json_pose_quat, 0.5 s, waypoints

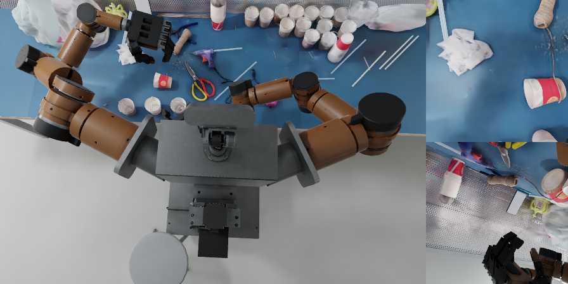R 207 177 64, 91 40 -9, 34 -86 -39, 90, tips -93 -65 156, -133 -159 152, -108 -179 150, -37 -90 44, -19 -109 35. L 372 269 206, -18 8 -98, 47 -87 -16, 43, tips -95 77 146, -98 119 152, -75 138 150, -37 90 43, -18 109 35. Camera -225 2 1251, 22 1 -97, 5 -100 0
{"right": {"position": [0.207, 0.177, 0.064], "rotation": [0.266, -0.739, -0.004, -0.619], "gripper": 0.090, "thumb": [-0.093, -0.065, 0.156], "index": [-0.133, -0.159, 0.152], "middle": [-0.108, -0.179, 0.150], "ring": [-0.037, -0.090, 0.044], "little": [-0.019, -0.109, 0.035]}, "left": {"position": [0.372, 0.269, 0.206], "rotation": [0.061, -0.964, -0.246, 0.078], "gripper": 0.043, "thumb": [-0.095, 0.077, 0.146], "index": [-0.098, 0.119, 0.152], "middle": [-0.075, 0.138, 0.150], "ring": [-0.037, 0.090, 0.043], "little": [-0.018, 0.109, 0.035]}}

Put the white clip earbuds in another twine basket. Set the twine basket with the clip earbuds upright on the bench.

{"right": {"position": [0.138, 0.147, 0.084], "rotation": [0.266, -0.740, -0.003, -0.618], "gripper": 0.089, "thumb": [-0.093, -0.066, 0.156], "index": [-0.132, -0.159, 0.152], "middle": [-0.107, -0.179, 0.150], "ring": [-0.037, -0.090, 0.043], "little": [-0.019, -0.109, 0.034]}, "left": {"position": [0.372, 0.269, 0.207], "gripper": 0.042, "thumb": [-0.094, 0.077, 0.145], "little": [-0.018, 0.109, 0.036]}}
